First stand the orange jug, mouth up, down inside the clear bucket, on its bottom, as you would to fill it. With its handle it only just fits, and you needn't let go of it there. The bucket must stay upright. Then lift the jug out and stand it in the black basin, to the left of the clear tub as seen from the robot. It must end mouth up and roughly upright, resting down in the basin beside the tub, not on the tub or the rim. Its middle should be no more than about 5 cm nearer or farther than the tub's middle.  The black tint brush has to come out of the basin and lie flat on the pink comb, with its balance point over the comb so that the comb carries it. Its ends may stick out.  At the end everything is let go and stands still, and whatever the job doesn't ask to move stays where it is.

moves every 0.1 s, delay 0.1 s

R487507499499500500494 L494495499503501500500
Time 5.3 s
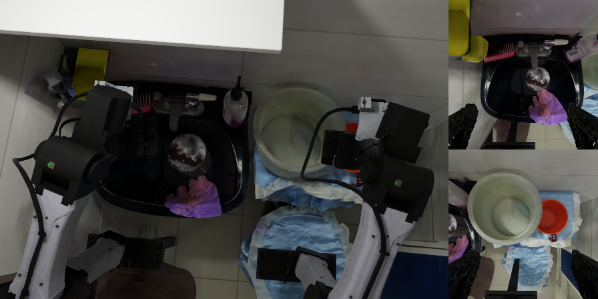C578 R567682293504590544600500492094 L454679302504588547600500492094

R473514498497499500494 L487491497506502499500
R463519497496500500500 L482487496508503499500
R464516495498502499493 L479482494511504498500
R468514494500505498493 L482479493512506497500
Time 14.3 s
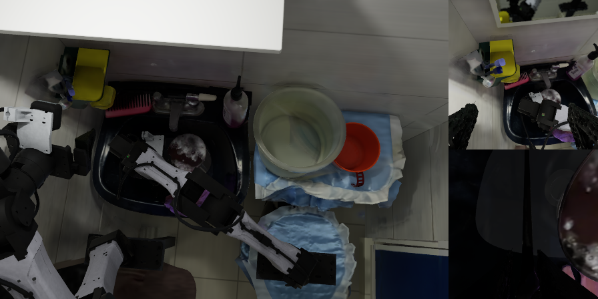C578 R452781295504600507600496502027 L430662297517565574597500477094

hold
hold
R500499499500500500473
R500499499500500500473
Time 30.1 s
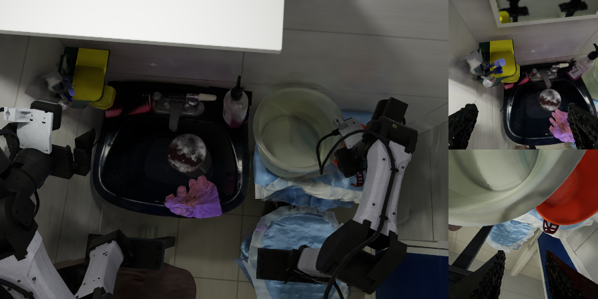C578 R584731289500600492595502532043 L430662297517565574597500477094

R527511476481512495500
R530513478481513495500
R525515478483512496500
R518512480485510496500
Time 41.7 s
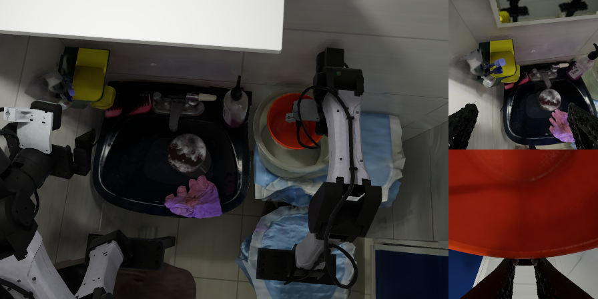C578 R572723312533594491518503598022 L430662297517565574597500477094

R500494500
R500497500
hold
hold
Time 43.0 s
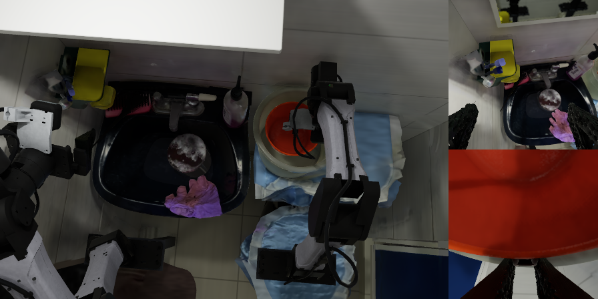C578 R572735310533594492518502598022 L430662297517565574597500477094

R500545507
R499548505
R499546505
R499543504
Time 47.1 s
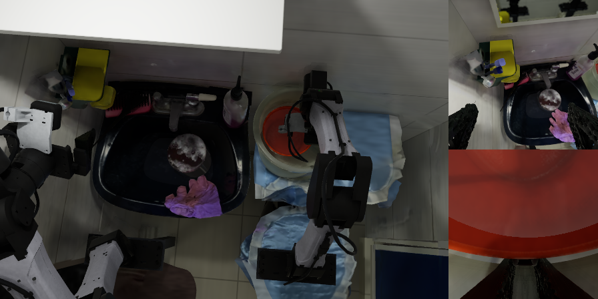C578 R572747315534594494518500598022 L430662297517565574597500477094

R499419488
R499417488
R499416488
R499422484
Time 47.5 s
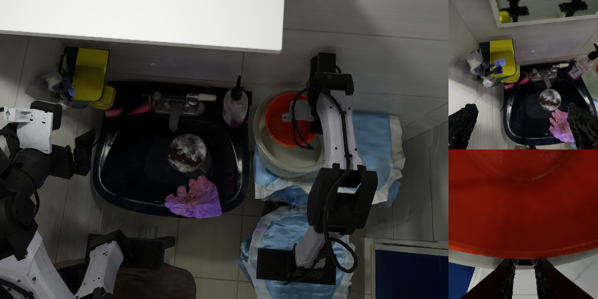C578 R572730317533594494518500598022 L430662297517565574597500477094

R499426481
R490441469500504501490
R480457457501507502490
R474469450501509502490
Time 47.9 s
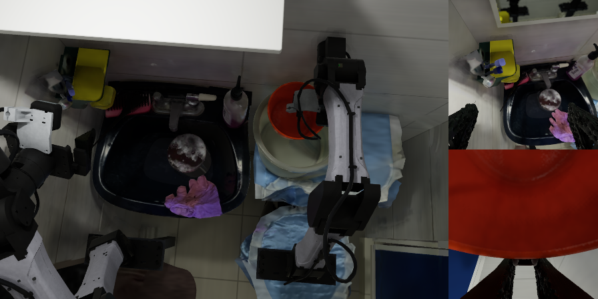C578 R571717314533594493520500598022 L430662297517565574597500477094

R470473449503511503490
R469477451505512503490
R469481451506514503490
R477482461506511503490
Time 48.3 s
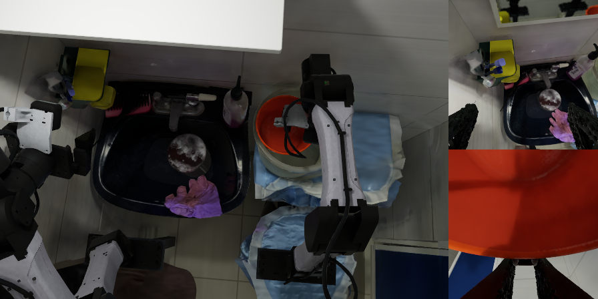C578 R561715302531595491528500596022 L430662297517565574597500477094

R475483464506512503490
R472485465506513503490
R466488460506514503490
R473486466505512503490
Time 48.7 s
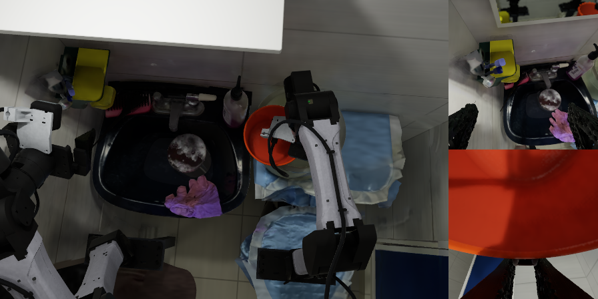C578 R552715294529595492536497593022 L430662297517565574597500477094

R473487468505513504490
R470489470504514505490
R464492467503515506490
R471489472503512506490
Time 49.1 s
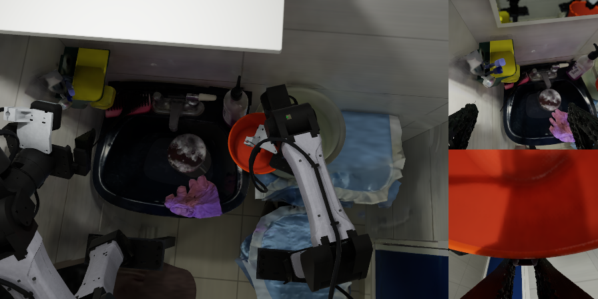C578 R541716288526596492544496590022 L430662297517565574597500477094

R471489474503513506490
R469490474503514506490
R463493473503515506490
R470492476502512506490
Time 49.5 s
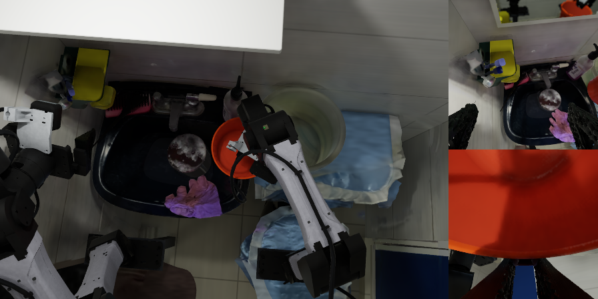C578 R530718283521597491552497585022 L430662297517565574597500477094

R471492479503514506490
R468494481503515506490
R461497482503515507490
R468497485503512506490
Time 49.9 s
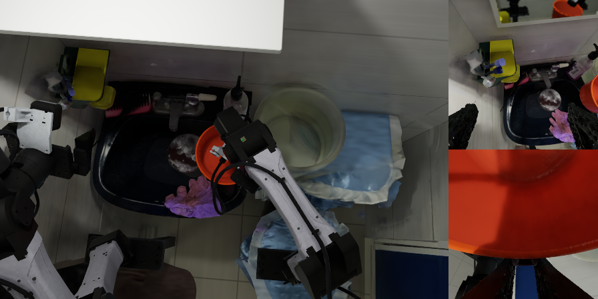C578 R520718278517598490560498580022 L430662297517565574597500477094

R467500490502513506490
R464502493502514506490
R457504494503515507490
R463500497504512508490
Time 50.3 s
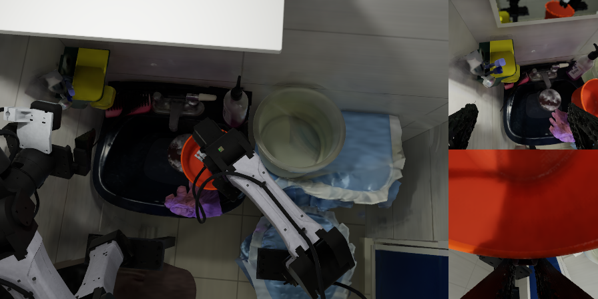C578 R511722275515598487567499574022 L430662297517565574597500477094

R462498500504513508490
R459498503504514508490
R451500503503514508490
R459496503503512508490
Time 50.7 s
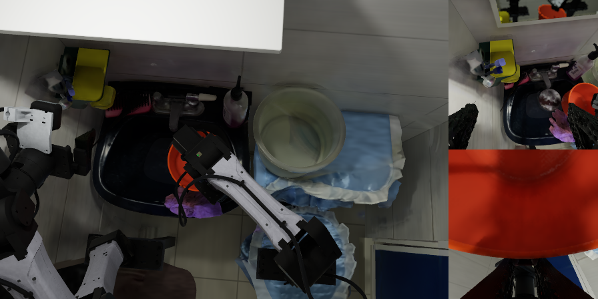C578 R499727273512598485575501566022 L430662297517565574597500477094

R459496504503512508490
R458496506503513508490
R451500507503513508490
R460497505502511507490
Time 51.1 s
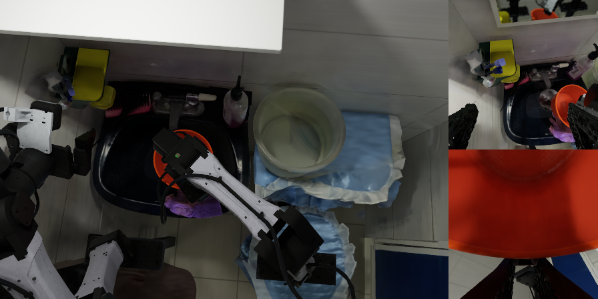C578 R487731274509598484581503559022 L430662297517565574597500477094

R460497505502511507490
R458496506502512508490
R451498506502513508490
R460496505502510508490
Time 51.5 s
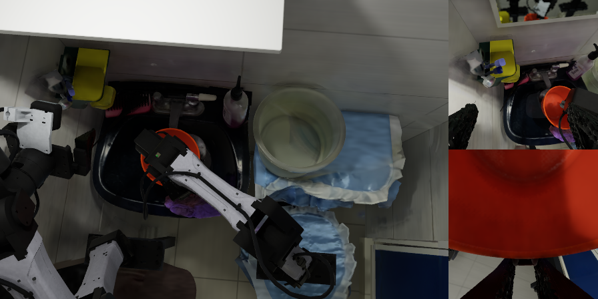C578 R477736274505598482586504550022 L430662297517565574597500477094

R459496504502510508490
R457496505502511508490
R450498507502512508490
R459496505501510507490
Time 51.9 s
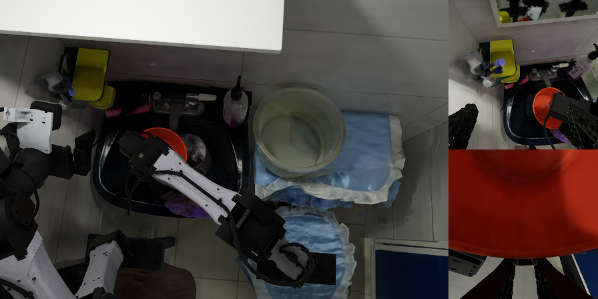C578 R465740275502598482590507543022 L430662297517565574597500477094

R462500505500511507490
R463503506499512507490
R458509508499512507490
R463517508496510506490
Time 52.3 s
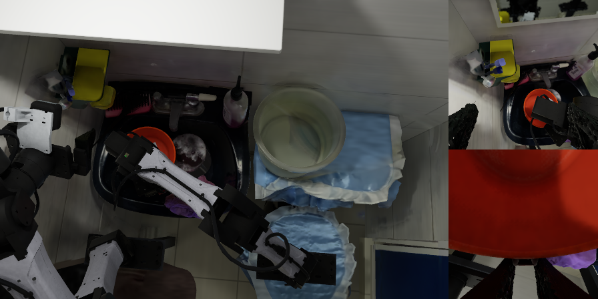C578 R456747277498598479594508533022 L430662297517565574597500477094

R470522507494508506490
R478519507494507506490
R483516508494506506490
R484510511495505506490
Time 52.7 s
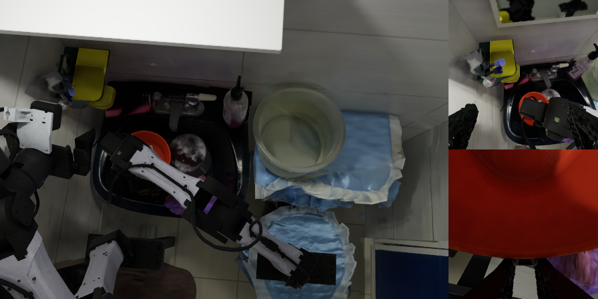C578 R451760276499596471596509527022 L430662297517565574597500477094

R486506514497505507490
R488503513498504506490
R491500510499503506490
R491498508500502506490
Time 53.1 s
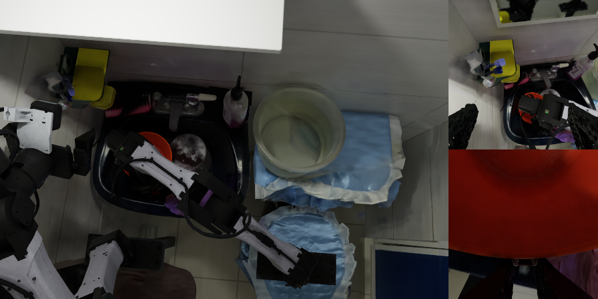C578 R450766279496595468597512523022 L430662297517565574597500477094

R492497505500501505490
R494496504500501504490
R495498504500501504490
R495501504500501504490
R496504504500501504490
R496506504500501504490
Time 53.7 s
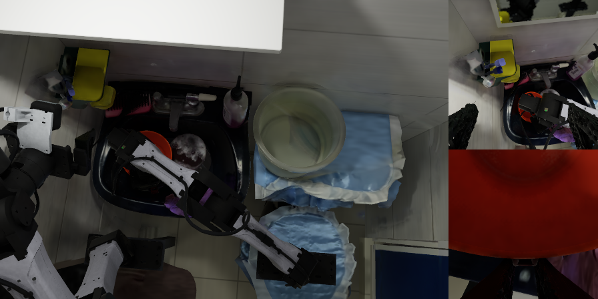C578 R449767279495595468597513523022 L430662297517565574597500477094

R496506503500501504490
R497506502499501503490
R497505502499501503490
R497505502499501503490
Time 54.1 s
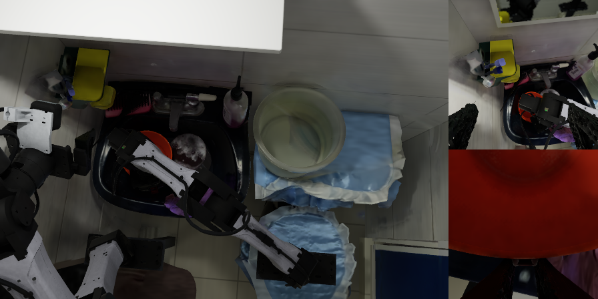C578 R450767279495595468597513523022 L430662297517565574597500477094

R497505502499501503490
R497505502499500503490
R497505503499501503490
R497505502499501503490
R497505502499500503490
R497505502499500503490
R497505502499501503490
R497505502499501503490
R497505502499501503490
R497505502499500503529
R497505502499500503529
R498504502500500503523
R499497503
R498492505
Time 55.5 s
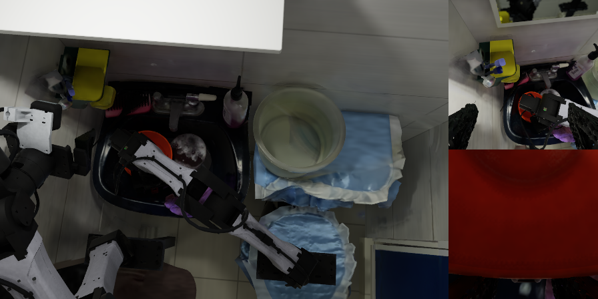C578 R449771278493594466596515522049 L430662297517565574597500477094

R498491507
R498491507
R500470504
R501449502
R508433500506498501500
R516422496509497500500
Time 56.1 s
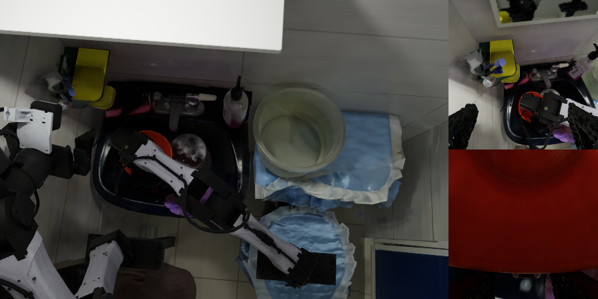C578 R449765280490594467596517521049 L430662297517565574597500477094

R527425490514494498500
R538438486517492494500
R545452485519490491500
R543458487522489492500
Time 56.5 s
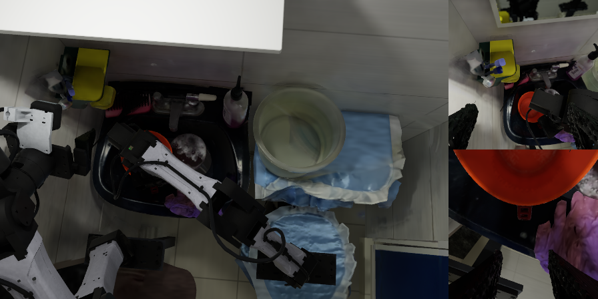C578 R456745279489598481595516527049 L430662297517565574597500477094

R541459489524488493500
R537456494526488495500
R524466500520491497500
R513479502514494497500
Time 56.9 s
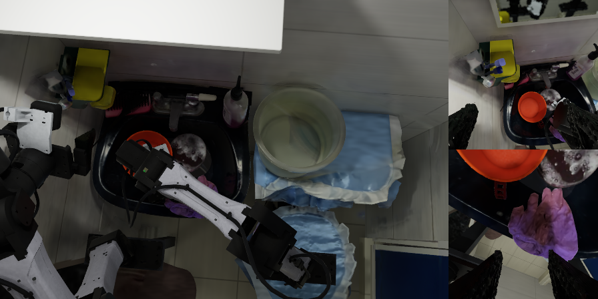C578 R468733275494600500592506538049 L430662297517565574597500477094

R506492503508496497500
R505498500505497496500
R504498498504497497500
R504497497504498497500
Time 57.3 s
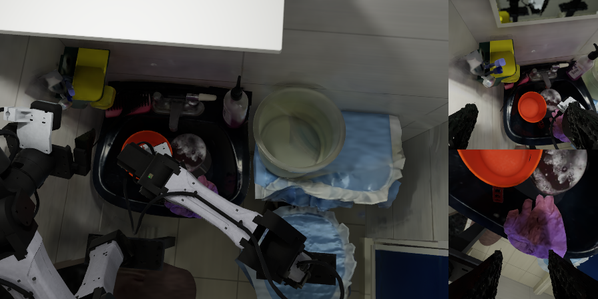C578 R468732277495600504592503540049 L430662297517565574597500477094

R503497497503498498500
R502496498
R502495499
R502495500
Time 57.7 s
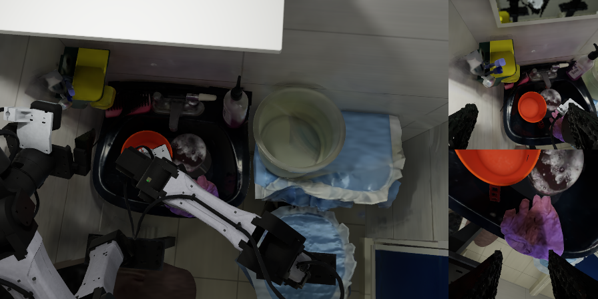C578 R469732276497600507591500541049 L430662297517565574597500477094

R501496499
R500499499
hold
hold
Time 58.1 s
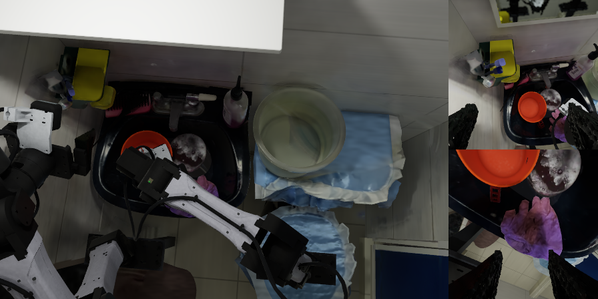C578 R469731276496600508591501541049 L430662297517565574597500477094

hold
hold
hold
hold
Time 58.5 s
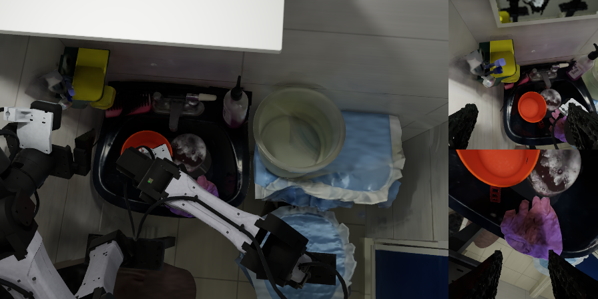C578 R469731276496600508591501542049 L430662297517565574597500477094

hold
hold
hold
hold
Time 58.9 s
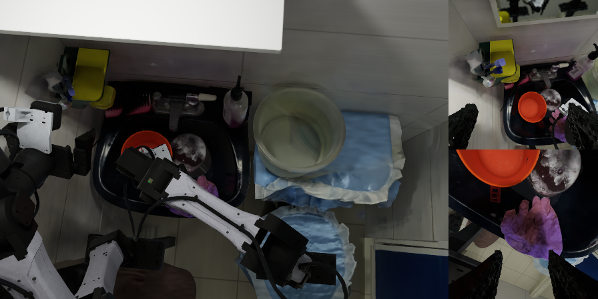C578 R469731276496600508591501542049 L430662297517565574597500477094

hold
hold
hold
hold
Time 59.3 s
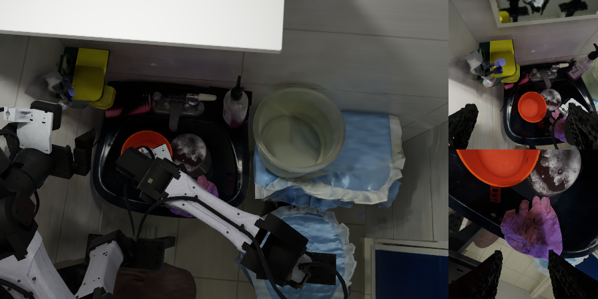C578 R469731276496600508591501542049 L430662297517565574597500477094

done
